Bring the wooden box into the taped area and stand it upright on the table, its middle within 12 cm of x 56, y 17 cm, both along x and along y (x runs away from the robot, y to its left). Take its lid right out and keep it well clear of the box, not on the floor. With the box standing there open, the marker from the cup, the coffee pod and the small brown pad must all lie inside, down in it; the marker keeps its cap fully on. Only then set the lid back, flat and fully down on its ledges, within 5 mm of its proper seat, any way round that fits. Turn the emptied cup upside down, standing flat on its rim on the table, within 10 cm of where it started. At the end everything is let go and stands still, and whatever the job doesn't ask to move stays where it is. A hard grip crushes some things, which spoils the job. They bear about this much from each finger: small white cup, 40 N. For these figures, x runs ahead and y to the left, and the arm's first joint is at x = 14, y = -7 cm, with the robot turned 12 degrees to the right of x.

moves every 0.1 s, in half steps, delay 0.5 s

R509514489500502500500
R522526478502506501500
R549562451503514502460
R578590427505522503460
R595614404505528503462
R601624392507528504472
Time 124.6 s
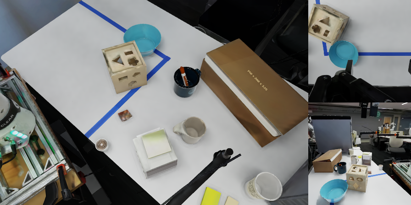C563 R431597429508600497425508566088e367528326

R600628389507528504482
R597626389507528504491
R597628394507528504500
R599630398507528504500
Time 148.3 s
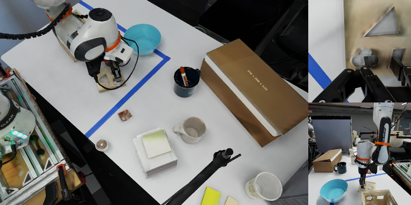C563 R459711390500600500467500594040e417548357

R496496502
R496496502
R496496502
R497496501
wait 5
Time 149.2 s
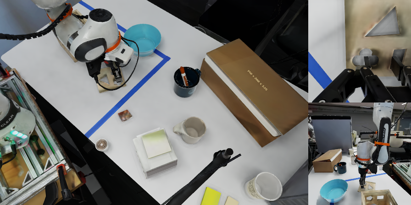C563 R459711389500600501467500594040e417548356

hold
hold
hold
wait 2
R500486500
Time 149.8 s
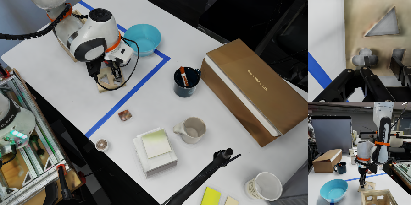C563 R459711389500600501467499594040e417548356

R500468500
R506428499499506502500
R511392495498510503500
R546368485498536511494
R578358477499560516494
R607362473500578522495
R626374476502588523500
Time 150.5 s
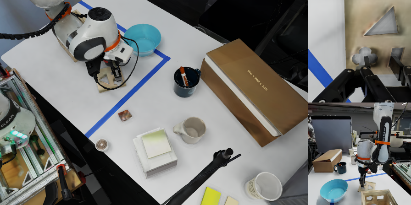C563 R460709390501600501467499594040e416546355

R643402477503592524500
R650426480505594525500
R661458482509592526500
R674484484511592527500
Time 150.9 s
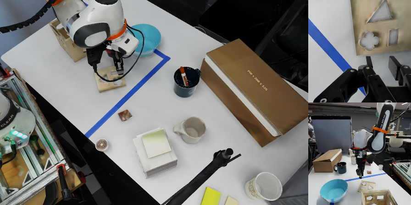C563 R467692386496600500483499599033e408538347

R686508484512590525500
R693524484512590525500
R687530490512584525500
R677532493513578523500
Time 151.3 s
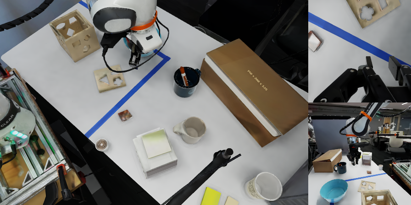C563 R486674380488599506527497596033e407537340

R649542500509560518500
R623552507507542514500
R585554516505524511500
R559552523504514508500
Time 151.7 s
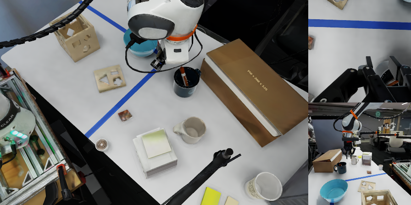C563 R510669373485597519567496575033e419543340

R538538525503508507500
R525526524501506506500
R519516522501504506500
R514514522501504506500
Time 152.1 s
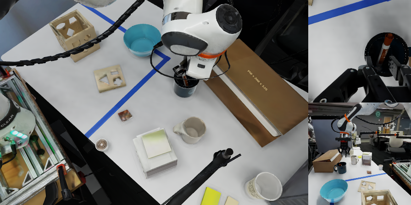C563 R529672369485595528585498552033e432554339

R511514519501504506500
R509516518502504504500
R511516517
R508514513
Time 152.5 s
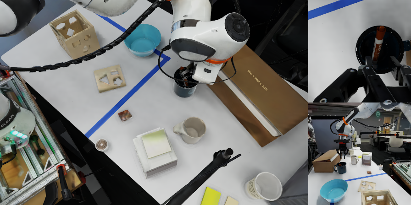C563 R534676369485595529587499550033e437560339

R506506509
R502500504
R500496500
R499494497
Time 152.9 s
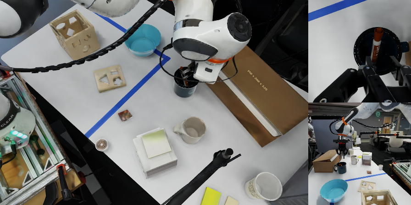C563 R534677370484594530587500549033e438561340

R498496496
R497496498
R496498499
R496498499
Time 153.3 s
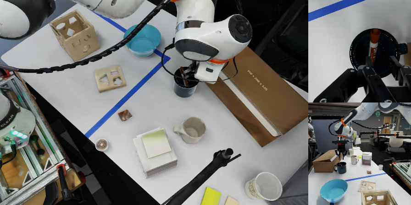C563 R536678372483594530587500549033e439563341

R496498499
R496498499
R496498499
R496498499
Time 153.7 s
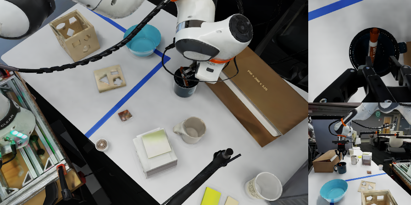C563 R536678372484594530588500548033e439563341

R496498499
R496498499
R496498499
R496498499
R496498499
R496498499
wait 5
R498518503500504500500
R494534508500508500500
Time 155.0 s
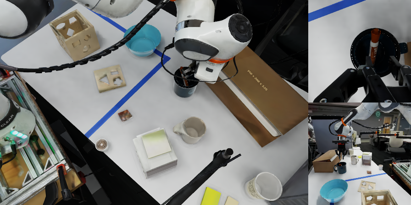C563 R535678372483594530588500548033e439563341

R496540509500506500500
R499542512498506499500
R504550515
R507558519
R509552516
R509552516
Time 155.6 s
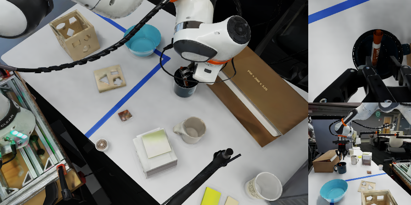C563 R534679372483594531588501547033e439563341

R512550515
R514540512
R514540512
R514538512
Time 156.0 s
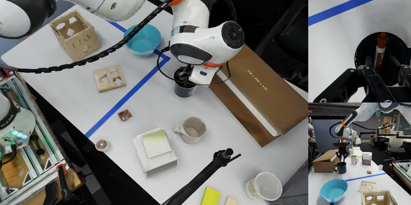C563 R532684373482593531588501547033e439564341

R514536512
R514536512
R512536511
R513532509
